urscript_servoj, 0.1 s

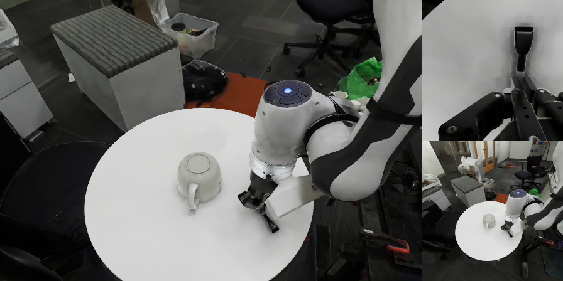R joints 6 23 2 -146 -3 170 59, 435 60 17, 0 0 -100, 77 64 0, 9. Camera 468 417 610, 17 -67 -72, -97 -23 -2
servoj([0.0976, 0.3981, 0.0331, -2.5562, -0.0486, 2.9592, 1.0276])
rq_move(229)

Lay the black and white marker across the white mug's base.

servoj([0.0910, 0.3494, 0.0401, -2.5719, -0.0447, 2.9250, 1.0238])
rq_move(255)
